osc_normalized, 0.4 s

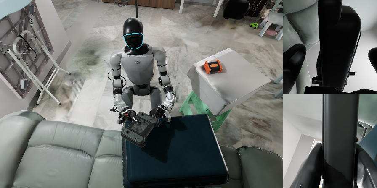R 397 -1 892, 79 57 23, 28 -1 -96, 33. L 372 73 885, 70 -68 21, -29 0 96, 78. Camera 768 18 1760, -55 0 -83, 1 100 0

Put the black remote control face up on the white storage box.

[0.000, 0.000, 0.000, 0.000, 0.000, 0.000, 1.00, 0.047, -0.051, 0.011, 0.000, 0.000, 0.000, -1.00]
